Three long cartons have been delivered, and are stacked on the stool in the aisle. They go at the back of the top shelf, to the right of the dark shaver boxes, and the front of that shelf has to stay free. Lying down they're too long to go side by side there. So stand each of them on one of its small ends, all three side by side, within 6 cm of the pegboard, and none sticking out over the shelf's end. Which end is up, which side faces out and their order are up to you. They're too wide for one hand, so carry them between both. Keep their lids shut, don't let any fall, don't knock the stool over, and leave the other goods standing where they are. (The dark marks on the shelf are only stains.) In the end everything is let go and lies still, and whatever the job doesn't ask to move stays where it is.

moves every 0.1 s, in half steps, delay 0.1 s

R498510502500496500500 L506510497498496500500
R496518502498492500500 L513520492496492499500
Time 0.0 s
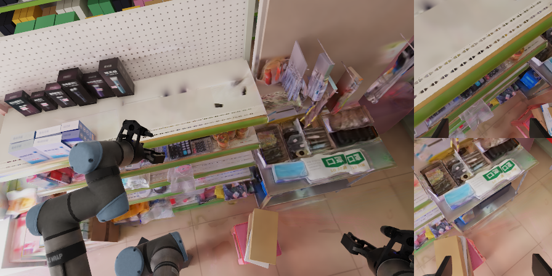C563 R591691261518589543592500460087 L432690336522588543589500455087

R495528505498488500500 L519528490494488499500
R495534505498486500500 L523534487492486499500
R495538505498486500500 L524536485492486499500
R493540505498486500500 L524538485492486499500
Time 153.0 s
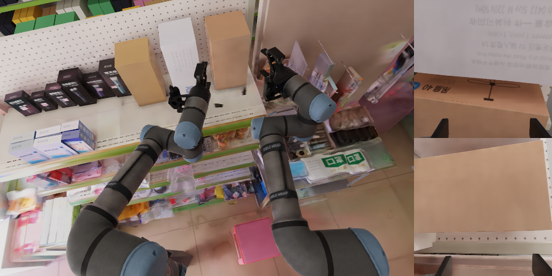C563 R532668415453519586496402519088 L482668406518518597496402519088

done
